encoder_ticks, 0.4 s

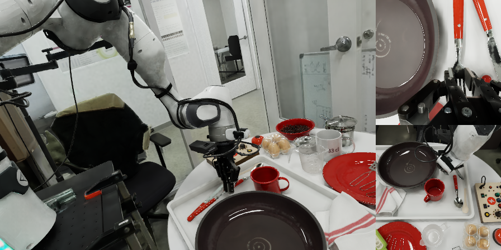R joints 35 69 -21 -98 23 144 2, 509 85 59, -26 -21 -94, -3 98 -21, 24. Camera 240 -475 551, 31 88 -35, 87 -41 -27
2442,2834,1814,935,2311,3688,2070,24

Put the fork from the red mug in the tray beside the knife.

2428,2880,1828,988,2318,3688,2074,0
